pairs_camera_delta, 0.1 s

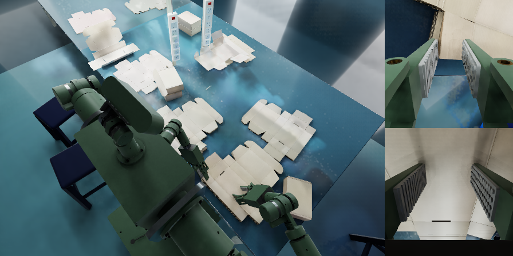R 232 321 978, -27 22 94, -74 57 -35, 48. L 59 249 1006, 38 76 52, 75 7 -66, 26. Camera 1033, 0 -52 -85

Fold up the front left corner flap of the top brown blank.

R: position x=+0 y=+0 z=+0 rotation rx=+0.0 ry=+0.1 rz=+0.0 grip=-1 | L: position x=+6 y=-6 z=-9 rotation rx=-0.2 ry=+0.2 rz=-0.4 grip=+1
